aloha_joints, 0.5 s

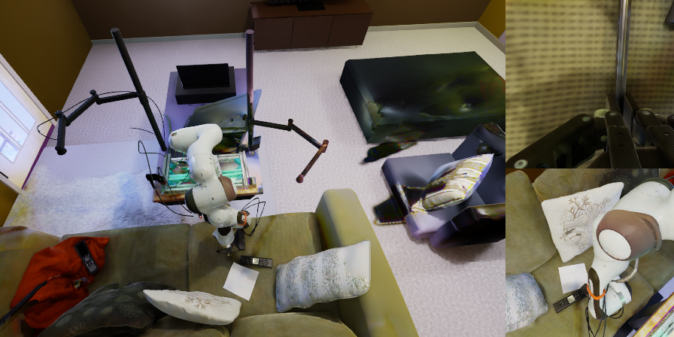R joints 10 78 8 -122 23 202 80, 339 98 5, 0 0 -100, 100 0 0, 9. Camera 905 190 1648, -58 5 -81, 9 100 0
[0.171, 1.360, 0.148, -2.132, 0.399, 3.522, 1.399, 0.10]

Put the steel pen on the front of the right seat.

[0.171, 1.361, 0.148, -2.132, 0.399, 3.525, 1.399, 0.26]
